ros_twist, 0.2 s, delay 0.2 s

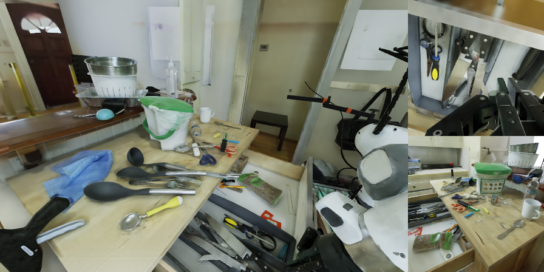R 310 290 16, 32 -19 -93, 5 98 -18, 9. Camera 473 542 440, 22 -87 -44, -96 -27 5

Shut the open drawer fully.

twist: {linear: {x: -0.111, y: 0.092, z: -0.006}, angular: {x: -0.13, y: -0.04, z: 0.15}}
gripper: {position: 0.001}
